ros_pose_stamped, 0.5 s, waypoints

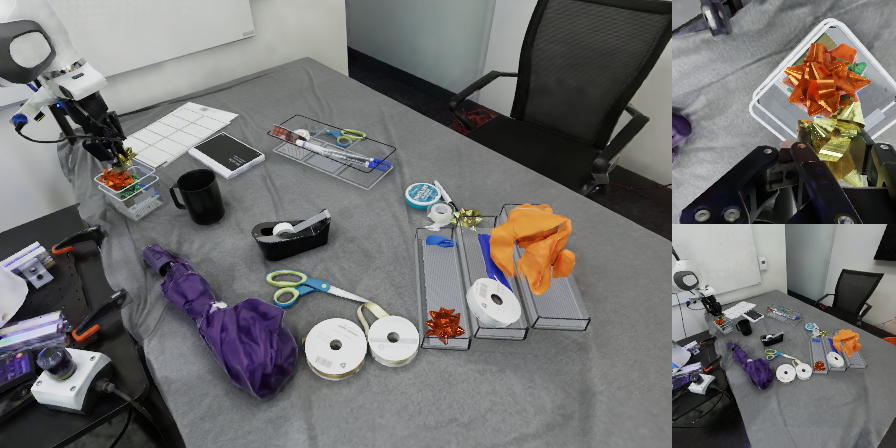R 307 177 135, 9 -6 -99, 48 88 -1, 33. Camera 285 -726 614, 39 63 -68, 82 -57 -6
pose: {position: {x: 0.3073, y: 0.1769, z: 0.1352}, orientation: {x: 0.248, y: 0.967, z: -0.020, w: 0.052}}
gripper: {position: 0.0328}

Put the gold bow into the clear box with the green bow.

pose: {position: {x: 0.3116, y: 0.1811, z: 0.1150}, orientation: {x: 0.251, y: 0.967, z: -0.012, w: 0.052}}
gripper: {position: 0.0000}
